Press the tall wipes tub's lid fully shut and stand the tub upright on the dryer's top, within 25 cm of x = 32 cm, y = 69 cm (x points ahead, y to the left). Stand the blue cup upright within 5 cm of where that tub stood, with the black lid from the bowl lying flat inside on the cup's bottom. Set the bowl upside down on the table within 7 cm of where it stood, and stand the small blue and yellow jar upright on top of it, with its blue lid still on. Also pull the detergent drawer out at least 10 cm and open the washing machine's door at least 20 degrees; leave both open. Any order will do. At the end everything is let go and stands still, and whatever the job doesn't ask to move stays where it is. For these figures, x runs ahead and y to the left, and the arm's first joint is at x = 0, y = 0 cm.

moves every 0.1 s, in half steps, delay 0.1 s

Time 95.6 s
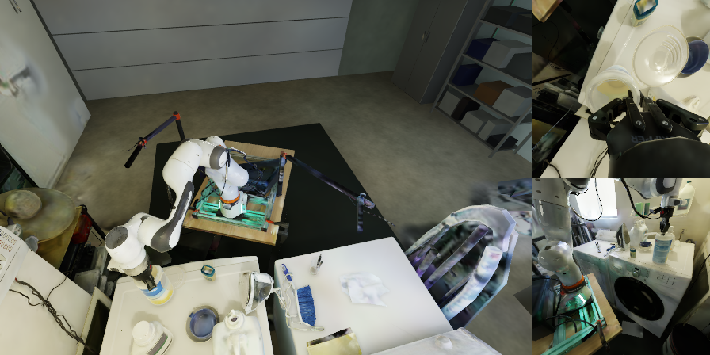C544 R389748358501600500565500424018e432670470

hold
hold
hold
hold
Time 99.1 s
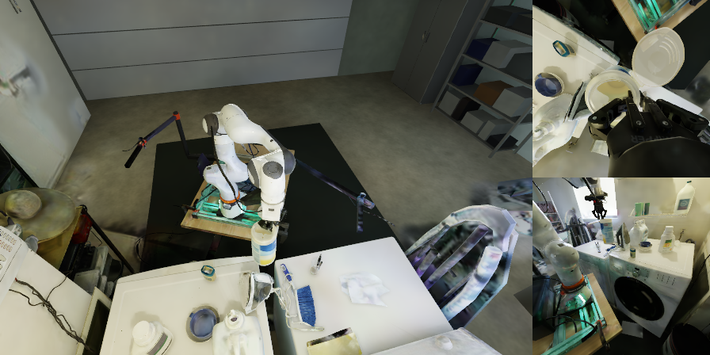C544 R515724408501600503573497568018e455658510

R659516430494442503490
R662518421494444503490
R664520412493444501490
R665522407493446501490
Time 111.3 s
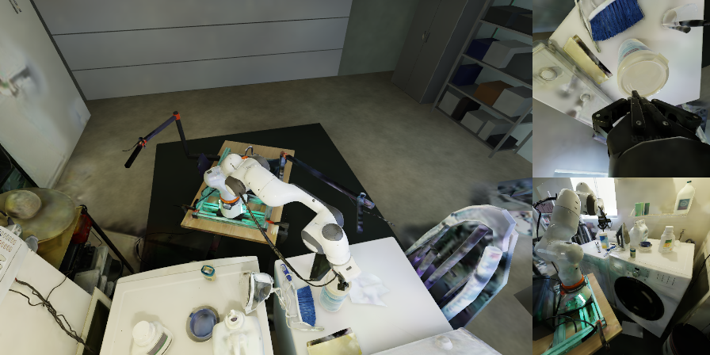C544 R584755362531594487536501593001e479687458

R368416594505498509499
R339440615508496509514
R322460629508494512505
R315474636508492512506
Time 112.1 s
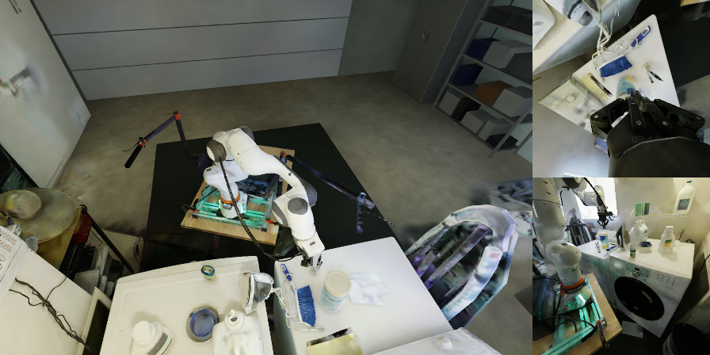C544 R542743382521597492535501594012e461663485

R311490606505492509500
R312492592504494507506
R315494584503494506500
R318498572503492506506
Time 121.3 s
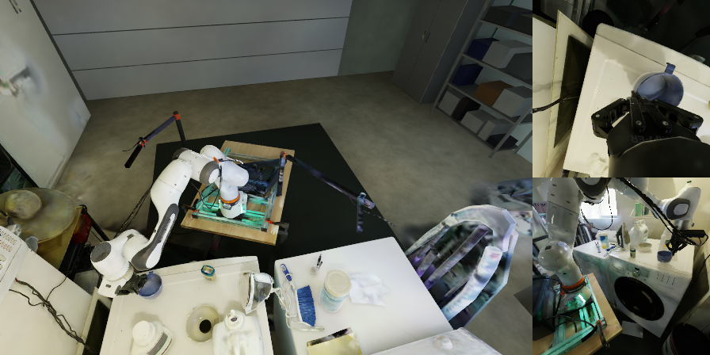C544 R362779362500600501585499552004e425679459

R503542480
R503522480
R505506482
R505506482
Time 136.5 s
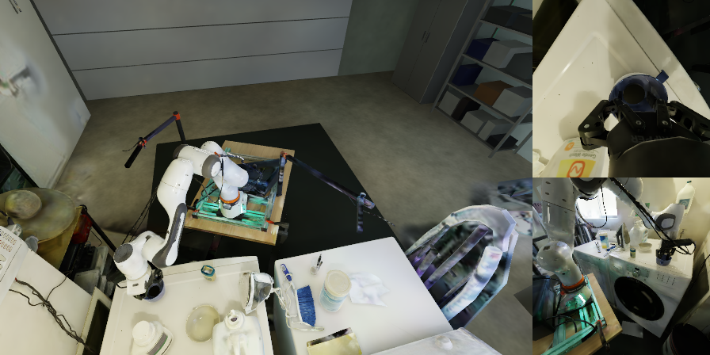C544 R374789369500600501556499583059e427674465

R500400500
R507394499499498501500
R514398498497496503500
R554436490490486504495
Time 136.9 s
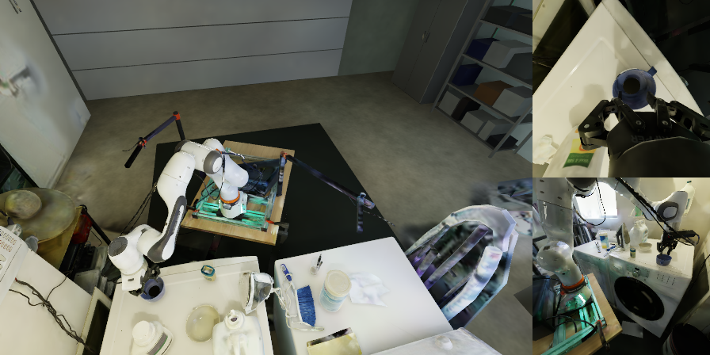C544 R374776368501600500555500583059e428672468

R591472480484476507495
R637502473480464508492
R664520470474456511500
R678524470471452510491
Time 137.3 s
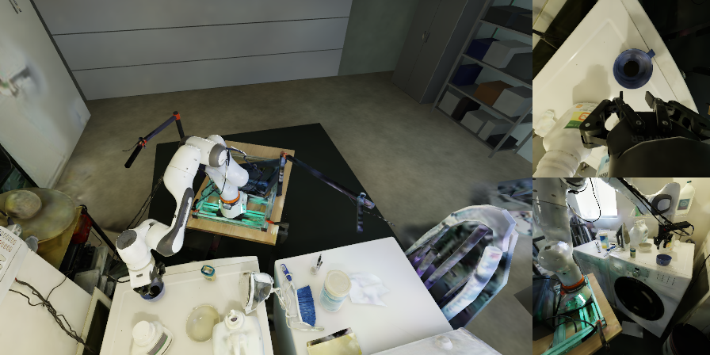C544 R391769362499600491542508590050e434667474

R678522476470452512495
R672516478469452510491
R666514481469454510495
R645510485473460509492
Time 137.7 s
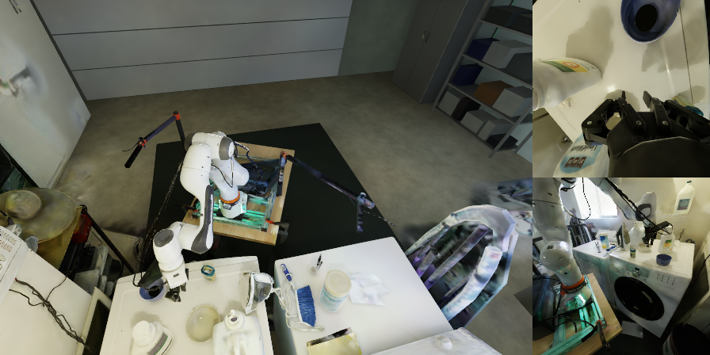C544 R418772355499597477517523596040e441665478

R625510487474464508500
R591508491479472506500
R562506493483480505500
R533504500489488502500
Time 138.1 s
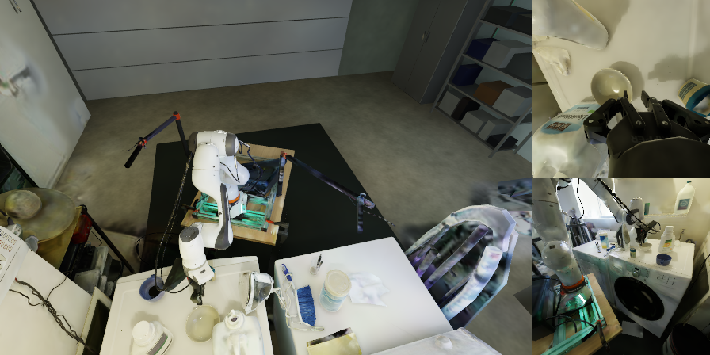C544 R436773352501595467501533595037e444663480

R514502503493494501500
R504500504494498500500
R501500504
R501500504
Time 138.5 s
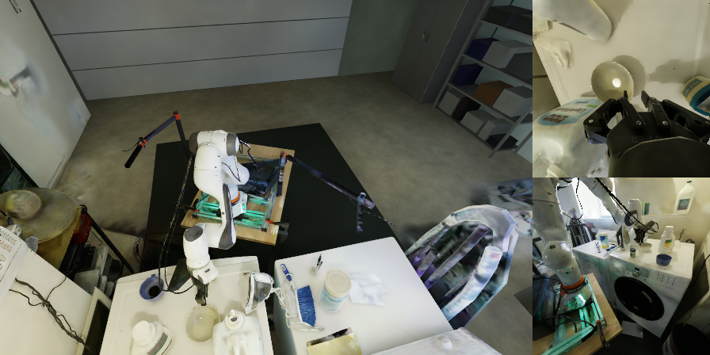C544 R437774352501594466499534594037e445663480

R501500504
R501500507
R501500504
hold
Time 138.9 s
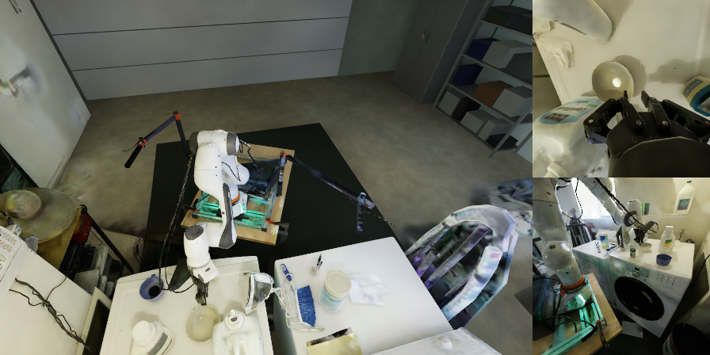C544 R438774352501594465499535594037e445663480

hold
hold
hold
hold
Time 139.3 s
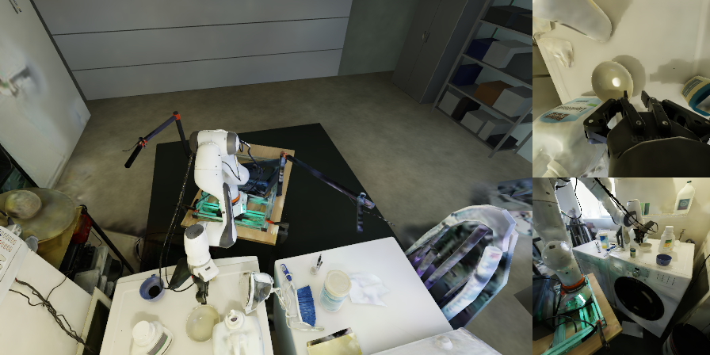C544 R437773353501593464499536593037e445663481

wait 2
R499514493
R498528489
R498544483
R498556477
R499564473
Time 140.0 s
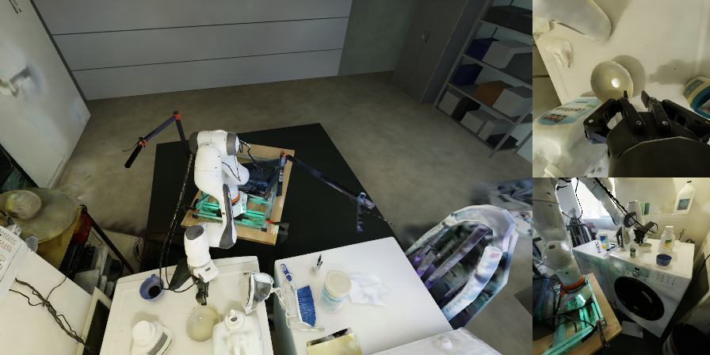C544 R437777352501593464499536593037e444664479

R499564470
R500558467
R500550467
R501532469
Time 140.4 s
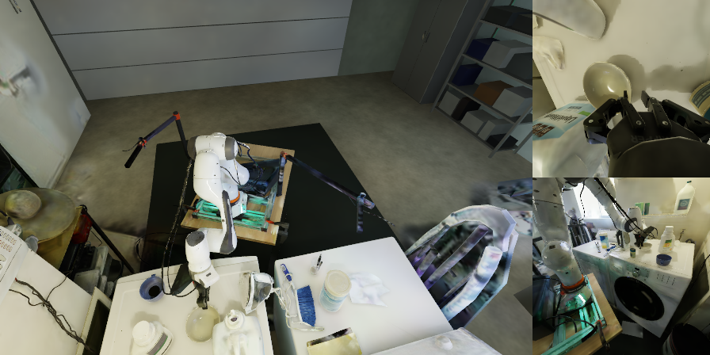C544 R437785351502593464500536593037e443666474

R501518472
R501510475
R501506477
R501506480
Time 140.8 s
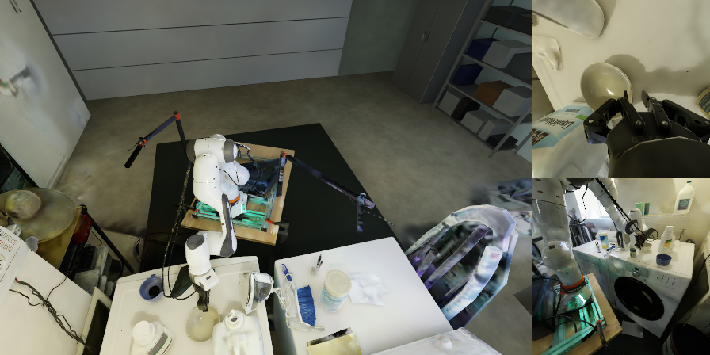C544 R437786350502593464500536593037e443667471

R501506483
R500508489500498503463
R500506494501500501463
R500502500501502501465
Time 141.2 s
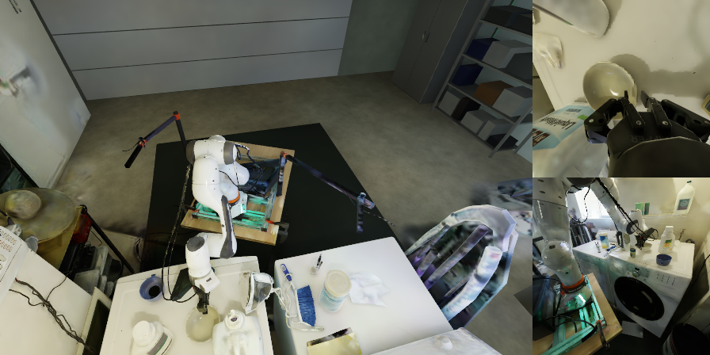C544 R437787347501593464498536593029e442668470

R499498501500502500476
R497496503500502500486
R498496504500502500495
R498496504500502500495
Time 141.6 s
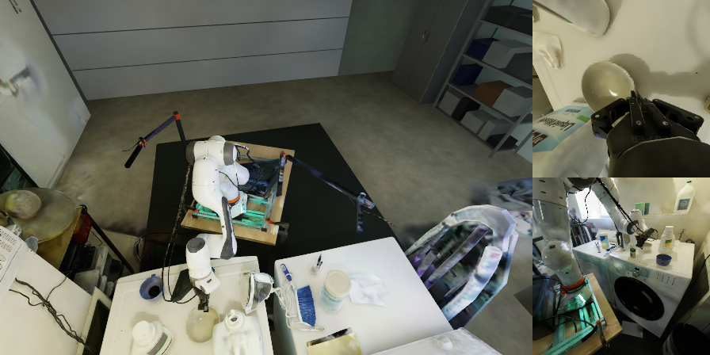C544 R437788347501593464498536593005e442669469

R500496503500502500495
R500496503
R500496503
R500496503
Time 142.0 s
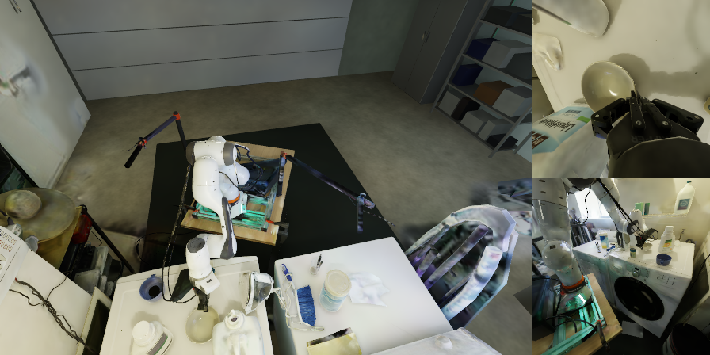C544 R437788347501593464499536593005e442669469

R500496503
R500496503
R500496503
R500496503
R500498503
R500498506
R500500506
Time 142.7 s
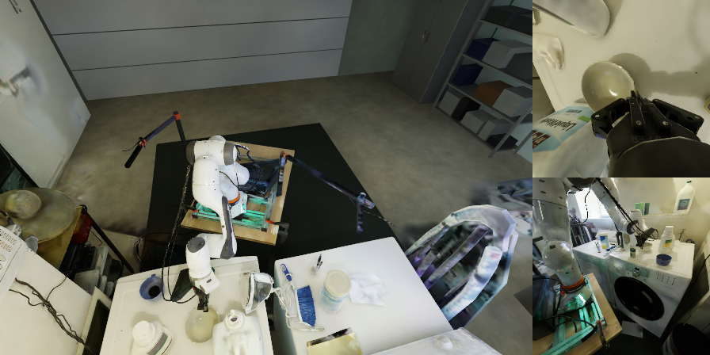C544 R437787347501593464499536593005e442669470

R500502506
R500502506
R500502506
R501502504
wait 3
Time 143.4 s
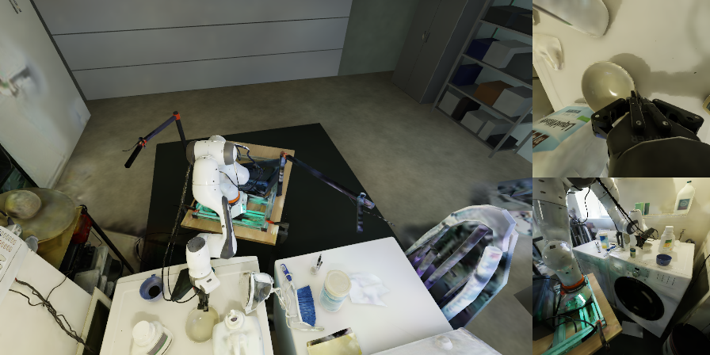C544 R437787347501593464499536593005e443668470

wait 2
R504482507494504497495
R505466514490506493495
R513428529478514482495
R521398540468520472495
R519400543470522465495
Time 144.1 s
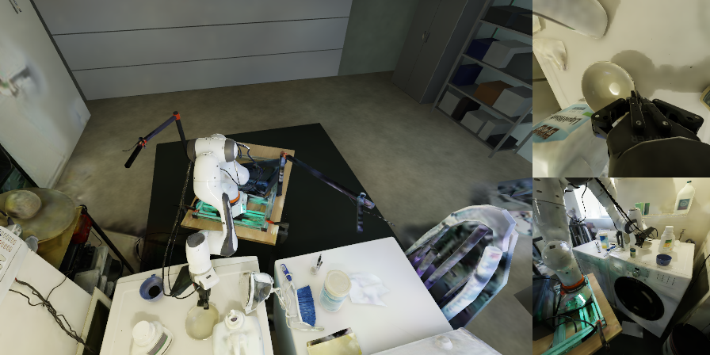C544 R440780349506590458508542590005e444665476

R509420541477516470495
R503434535480516464495
R499458523484512471495
R504462516486512459495
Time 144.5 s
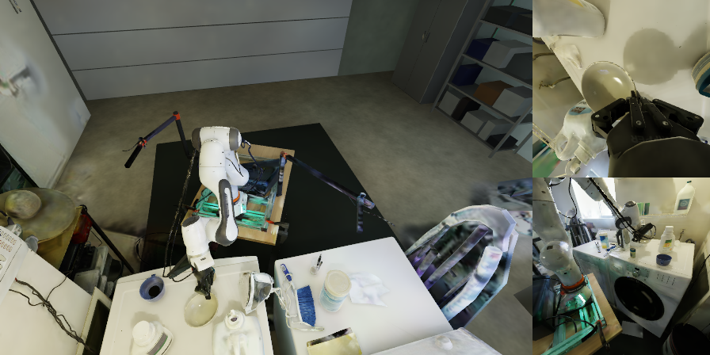C544 R442769355517583447526548584005e447661487

R508460512485514449495
R511456506484516436495
R507450502484518433495
R502450493485520429495
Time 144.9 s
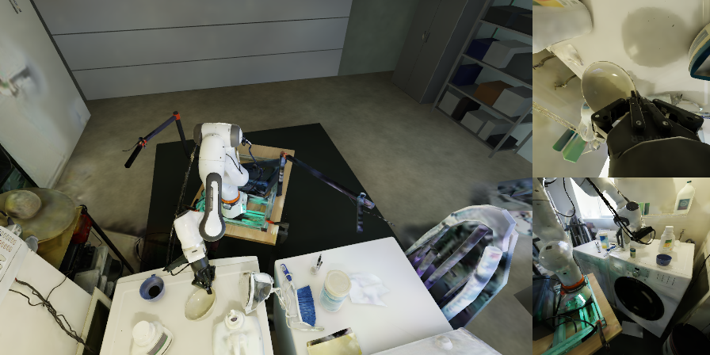C544 R444765357532574441545542579005e447660491

R499452487485522426495
R495458474490524425495
R491464462492526425495
R483474441499530424495
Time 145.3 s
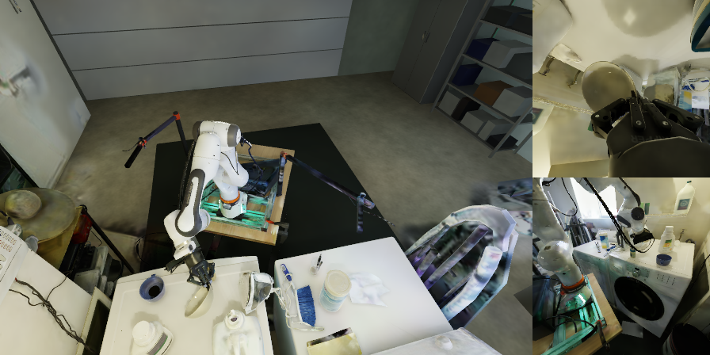C544 R446757356552553433569521570005e445660492

R478484422507532422495
R472490403512532420495
R467492389514532421495
R461496380515532420495
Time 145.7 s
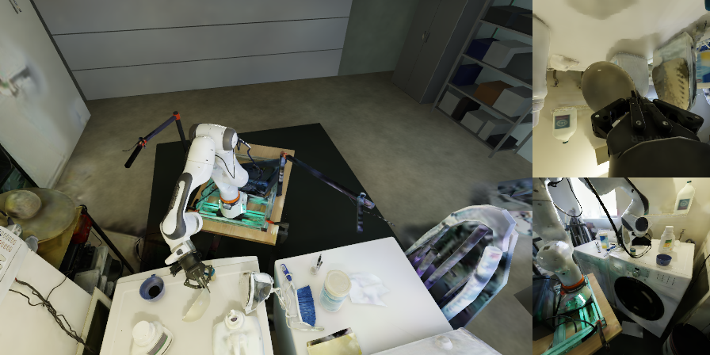C544 R445754349559535427580487558005e441662486

R460496379515534420495
R460498379515532420495
R460498381515532420495
R461502391517528418495
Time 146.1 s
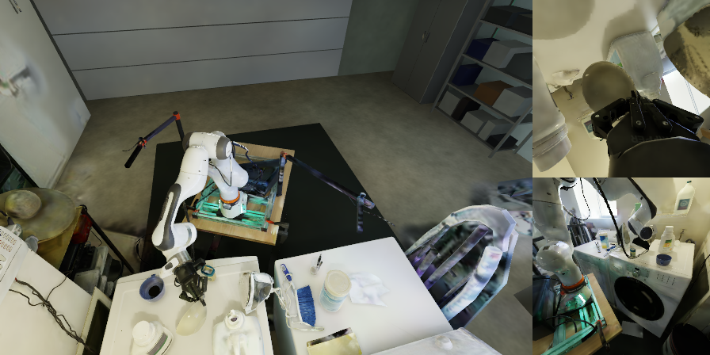C544 R442752336558520421576450543005e436666476

R462508401517524418495
R466514411517520418495
R466520420517516418495
R467522427515512420495
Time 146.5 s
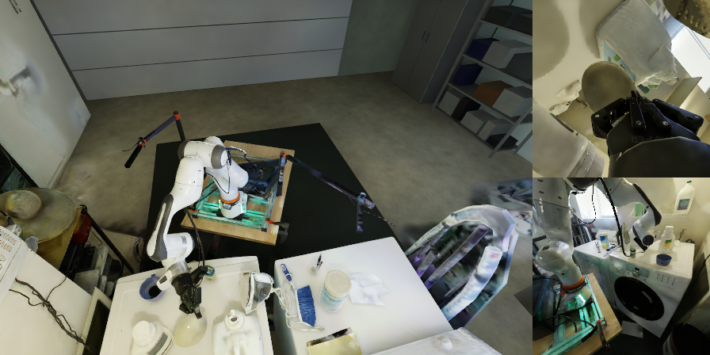C544 R440753327555506417553420529005e431672467

R468524431514510418495
R468526434514510418495
R467528435514510418495
R469530441512510428495
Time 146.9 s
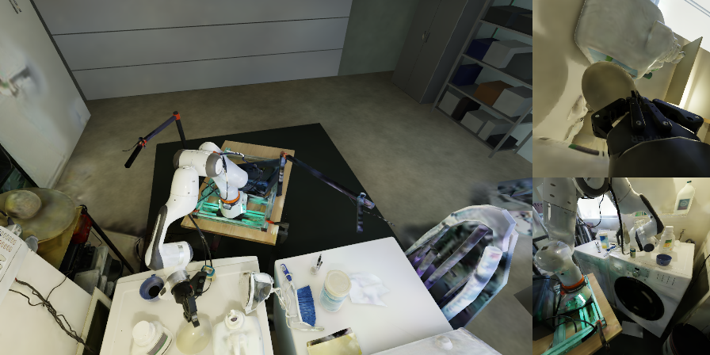C544 R439755321553493416519404520005e427678460

R469532447510508435495
R470534457504508455495
R471536464501508472495
R471526469499508484495
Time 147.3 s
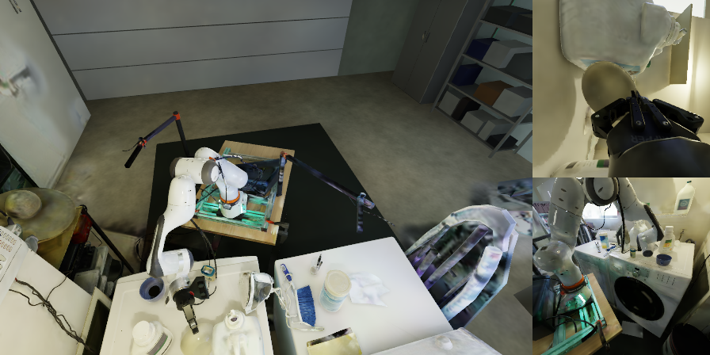C544 R438760318550486415496401514005e423683456

R472516474498508489495
R474506475497508491495
R477504478497508491495
R477504478497508491495
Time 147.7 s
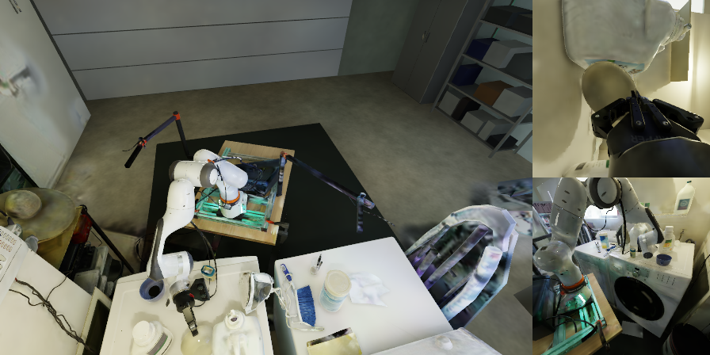C544 R437761317550485415494401514005e422685454

R478506480496508493495
R481508482497508494495
R485508487497506497495
R493506493
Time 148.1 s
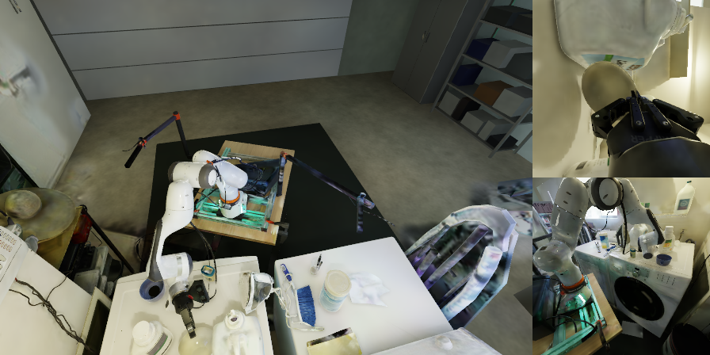C544 R435761315547483413491401514005e421686454

R499502496
hold
R504496502
R503498503
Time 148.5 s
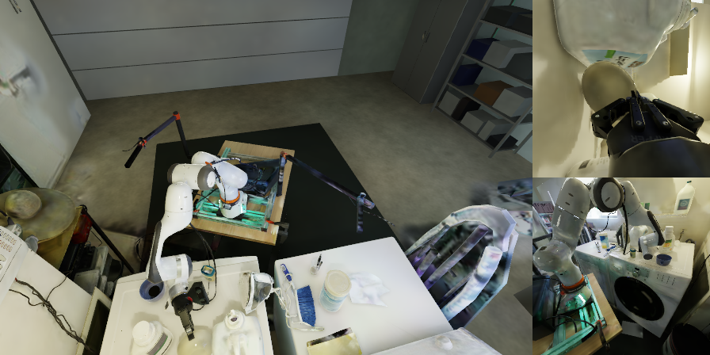C544 R434762314546482413491402516005e420688453

R501498504
R501498504
R501498504
R501500504
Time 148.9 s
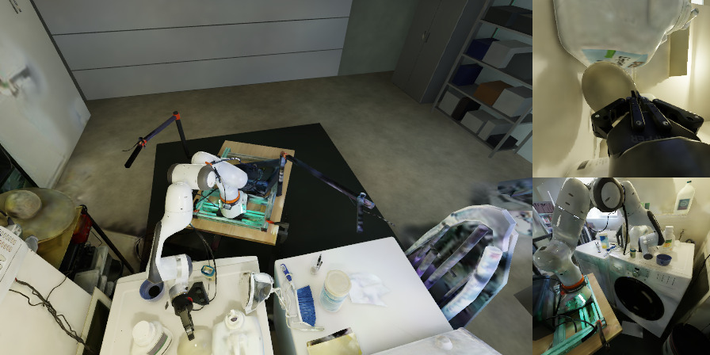C544 R434762314546482413492402516005e420687453

R501500504
R501500504
R495504515510498505495
R491510525517498509495
R485518536526498514514
R483522546535498517509
R484526550538498517527
R489526549538496517518
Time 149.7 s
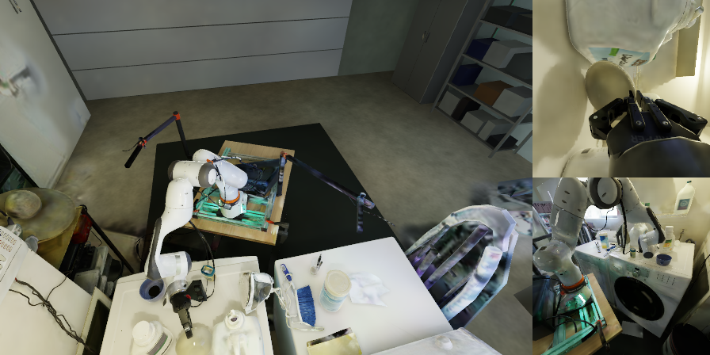C544 R431764317546494411498400506016e422684456

R493530545539496518532
R495538541543496520522
R498540532543498520530
R499540525542498518521
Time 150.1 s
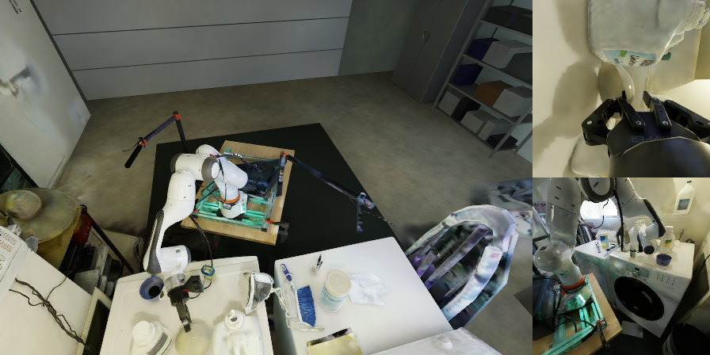C544 R430768321546513412507401489048e425679460

R499546523542498518528
R497552520543498520521
R494556514545500521520
R490554507543502523511
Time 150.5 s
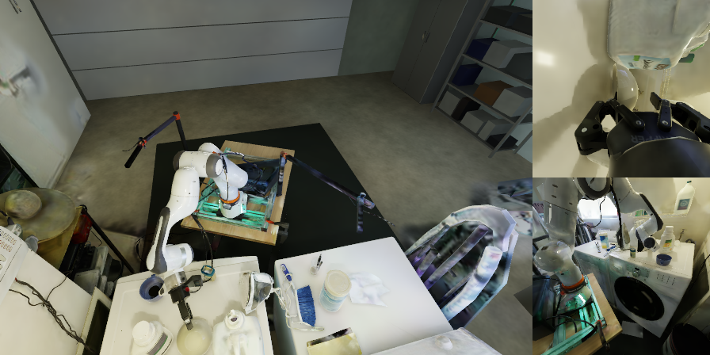C544 R431775324545533417516406471075e429677461

R489548502539502521512
R487542501535502519505
R480536508531502515500
R473532515528504515500
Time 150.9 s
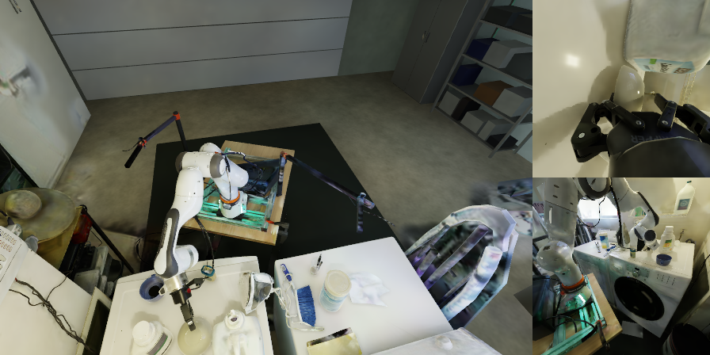C544 R431781326542551425525414456087e431677460

R465524524519504512500
R462514533513504507500
R462508541508504506500
R463504551507502504500
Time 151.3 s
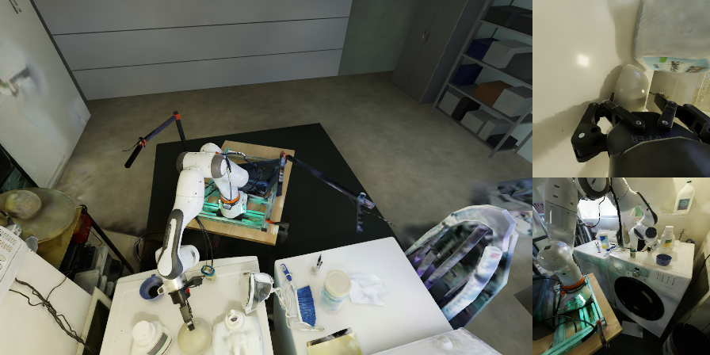C544 R427785329540556428527417450087e432677460

R470500553506502503500
R474494552
R483494541
R488494531
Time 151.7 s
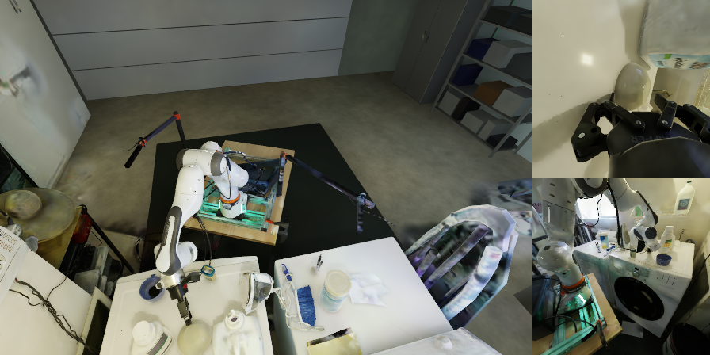C544 R424785333538558428526418448087e432675462

R492496521
R495498515
R494498514
R493500513
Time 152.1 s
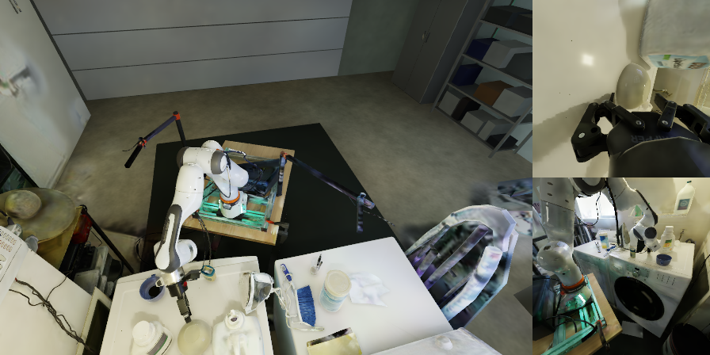C544 R424785335538558428526419448087e432674463

R494498511
R495498510
R498498504
hold
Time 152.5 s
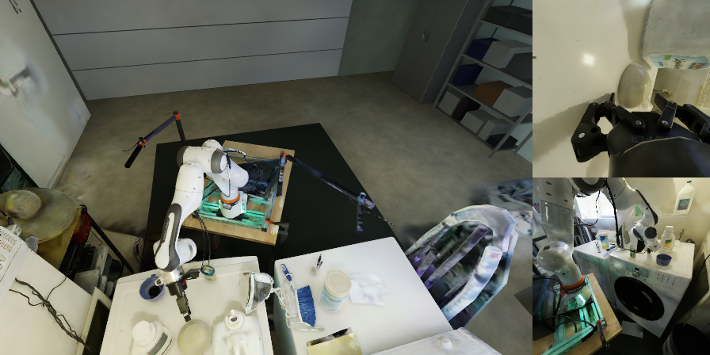C544 R423784336538559428528419448087e432673464

hold
hold
hold
R495494510509502492500
R489484521517506484500
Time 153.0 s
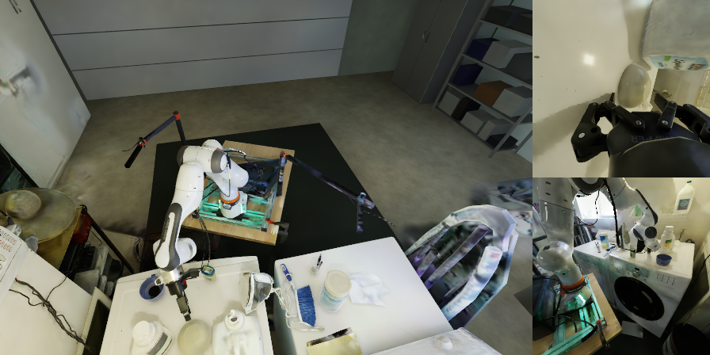C544 R423784337539559429528419448087e432673465

R477464543535512467500
R468446563548516455500
R465440582557520447500
R466442595561524442500
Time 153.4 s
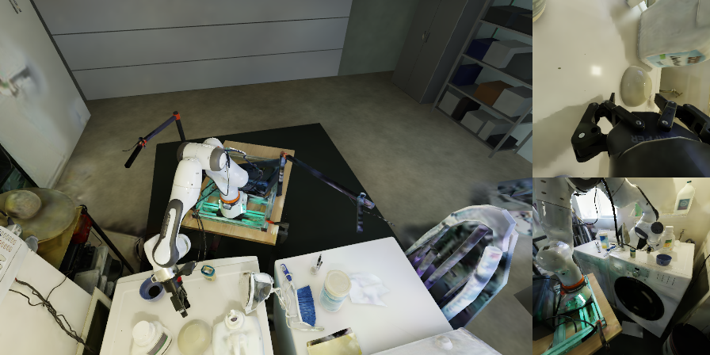C544 R420781342546564438514426434087e431671468

R476460608563524441492
R484476614565524441492
R491492621565524441487
R494500621567524443494
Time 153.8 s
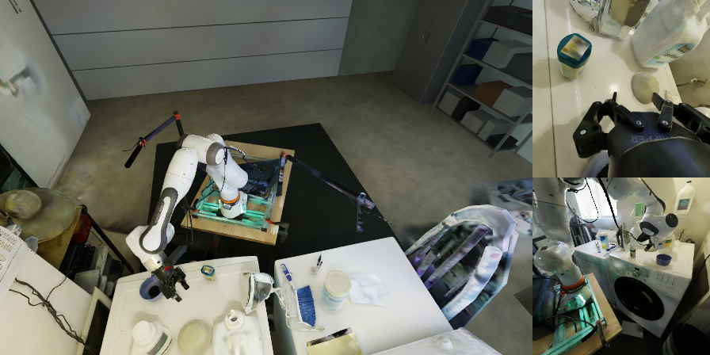C544 R416774362562565456485455412078e429667475

R505508625562522447490
R513512625558522448500
R528516608544518462495
R538520590532514473500
